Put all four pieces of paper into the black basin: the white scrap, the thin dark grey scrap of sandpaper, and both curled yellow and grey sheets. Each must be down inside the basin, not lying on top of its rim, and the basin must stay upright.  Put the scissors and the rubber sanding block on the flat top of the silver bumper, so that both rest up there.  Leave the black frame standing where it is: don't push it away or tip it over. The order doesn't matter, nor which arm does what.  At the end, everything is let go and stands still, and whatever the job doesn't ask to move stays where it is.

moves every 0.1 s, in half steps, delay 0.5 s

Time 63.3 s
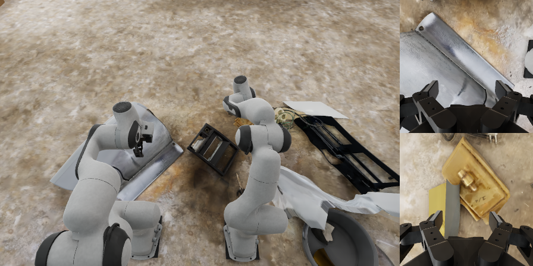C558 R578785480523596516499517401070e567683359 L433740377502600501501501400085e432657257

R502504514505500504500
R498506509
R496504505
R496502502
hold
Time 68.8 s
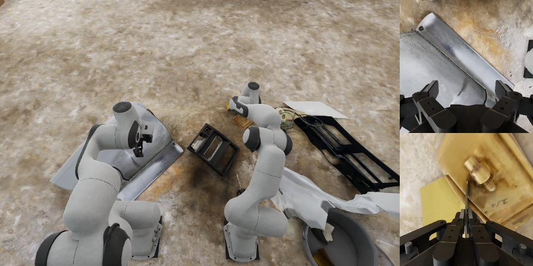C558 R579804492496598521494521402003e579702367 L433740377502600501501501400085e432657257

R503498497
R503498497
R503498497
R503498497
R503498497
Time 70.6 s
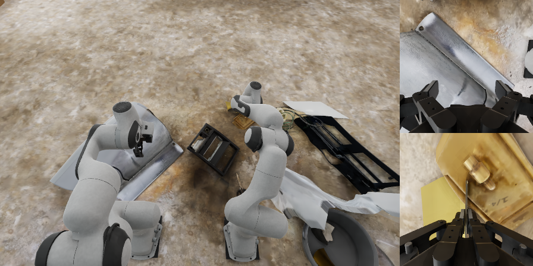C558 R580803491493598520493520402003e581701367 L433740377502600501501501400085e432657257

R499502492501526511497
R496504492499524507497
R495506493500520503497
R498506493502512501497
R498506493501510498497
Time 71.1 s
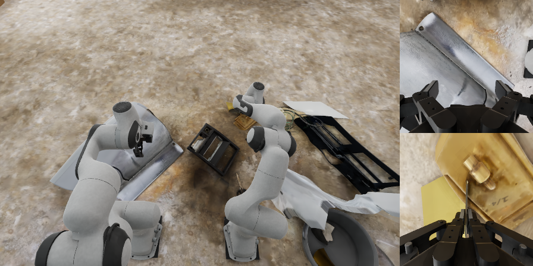C558 R581803489489597520494519402003e583701366 L433740377502600501501501400085e432657257

R498506493501508498497
R498506493501508498497
R498506493501506498497
R498506493
R499504494
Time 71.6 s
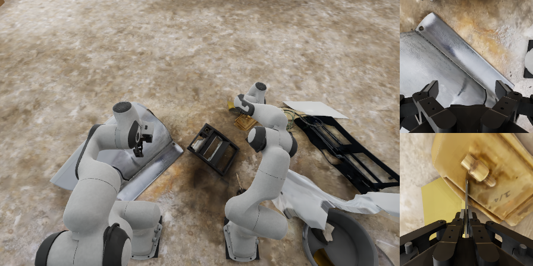C558 R581803489487597520486518403003e584700366 L433740377502600501501501400085e432657257

R501504496
hold
hold
hold
hold
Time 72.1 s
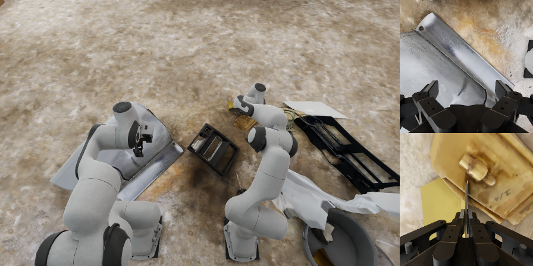C558 R581803489487597522482520404003e584699365 L433740377502600501501501400085e432657257

R499500504
R495500506500500503497
R492500509
R488500511
R488500511
R488500511
R488500511
R488500511
R488500511
R491500511
R494500511
R500500510
R501500508
R502500507
R503500505
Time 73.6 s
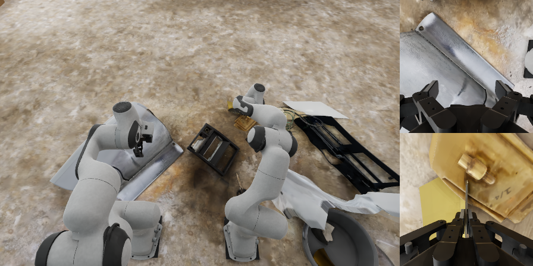C558 R580803488487597521481519404003e583699365 L433740377502600501501501400085e432657257

R502500504
hold
hold
hold
hold
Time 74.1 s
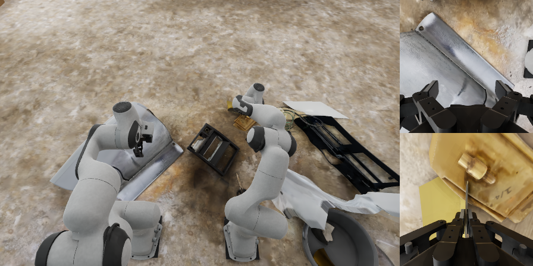C558 R579803489487597521481519404003e583700366 L433740377502600501501501400085e432657257

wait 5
R501498498502496501497
hold
R501500498500496503497
R500500497
R498500499499496502497
hold
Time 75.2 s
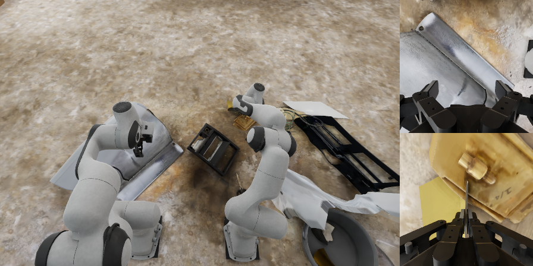C558 R579804490486597522481519404003e583700366 L433740377502600501501501400085e432657257

R497500497499494502497
R497500497
R496500499499494502497
R496500499
R496500499499496502497
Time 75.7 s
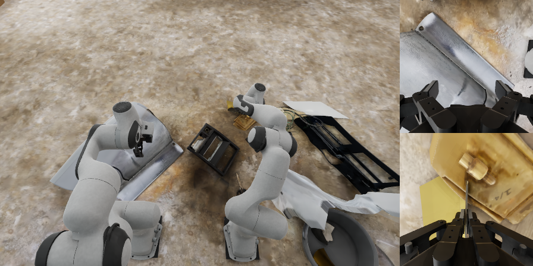C558 R579803490485596522483519403003e584701366 L433740377502600501501501400085e432657257

R494500501500496503497
R494500501499496504497
R494500501499496504497
R494500501500496503497
R494502501500496503497
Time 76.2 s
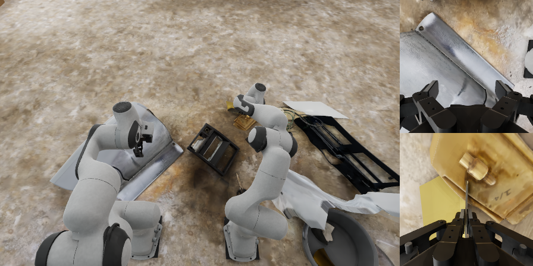C558 R579803489484596521486519403003e584701366 L433740377502600501501501400085e432657257

R494502501
R494500501500496503497
R494500501500494503497
R496500499
hold
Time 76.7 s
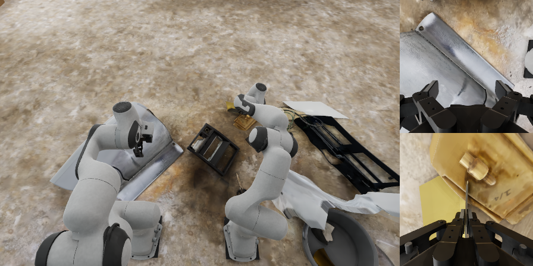C558 R579803489483596521489519402003e585701366 L433740377502600501501501400085e432657257

R498500499499496502497
hold
R497500500499494502497
hold
hold
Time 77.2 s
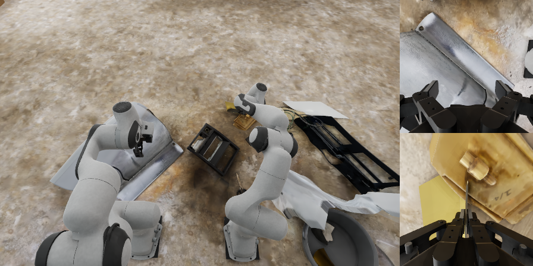C558 R578803489481596520491519402003e585702366 L433740377502600501501501400085e432657257

R499500502500496500497
R500500500502494501497
R500500500
R500500500502496501497
R498500499500496500497
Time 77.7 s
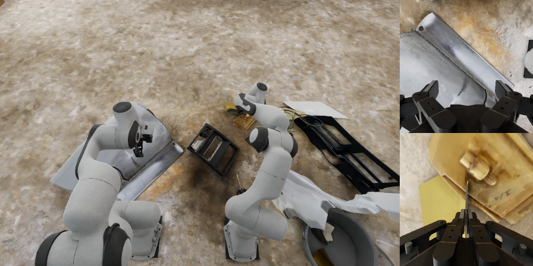C558 R577803489479596519493518402003e586702366 L433740377502600501501501400085e432657257

R498500499500496500497
hold
hold
hold
hold
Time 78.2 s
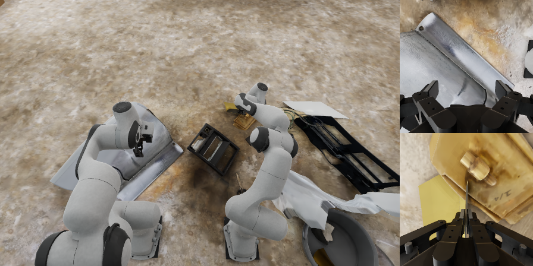C558 R577803489478596519496519402003e586703366 L433740377502600501501501400085e432657257

R504500501496506505497
R510500500492512507497
R514500501491518508497
R519502502488524508497
R522504502487528507497
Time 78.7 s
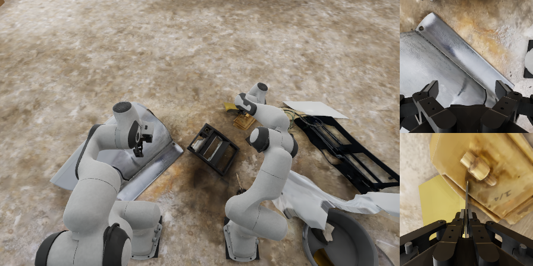C558 R577804489478596519497519402003e586703366 L433740377502600501501501400085e432657257

R526506500485530509497
R523508500489524504497
R520510498492518501497
R515510497493512499497
R512510494494510498497
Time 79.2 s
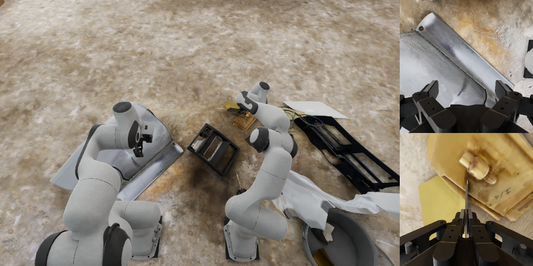C558 R578803490474595517491515402003e587705366 L433740377502600501501501400085e432657257

R512510494494508498497
R511510493495508496497
R511510493495506496497
R511510493495504496497
R508510493
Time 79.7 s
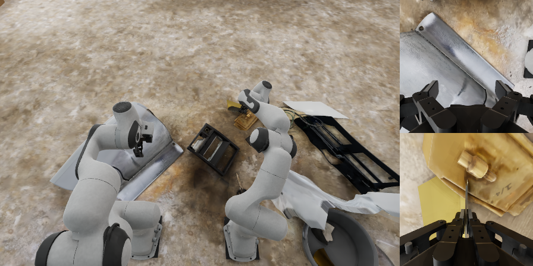C558 R579802490472595516483511402003e587707367 L433740377502600501501501400085e432657257

R507508495
R505506497
R507506498
R507506498
R507504498
